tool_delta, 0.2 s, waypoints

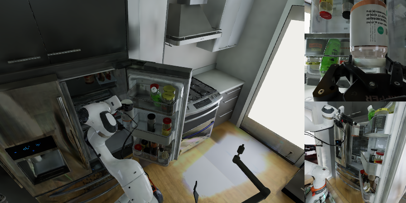R -157 595 815, 41 39 82, -90 1 45, 74. Camera 1295, 0 58 82, 100 0 0

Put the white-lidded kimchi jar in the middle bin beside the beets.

R584502555499495501459
